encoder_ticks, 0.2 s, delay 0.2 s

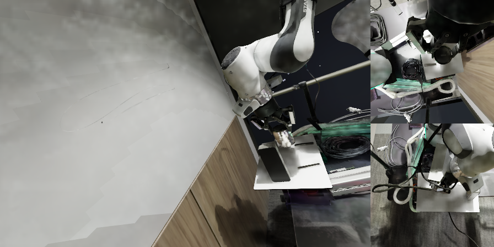R joints 36 -13 -27 -162 -38 134 -37, 310 -6 155, -10 -39 -92, 98 -21 -2, 58. Camera 238 599 437, 60 -78 -17, -76 -48 -45
2462,1905,1743,200,1614,3568,1631,58

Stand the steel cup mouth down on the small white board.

2511,1979,1769,239,1678,3590,1633,18
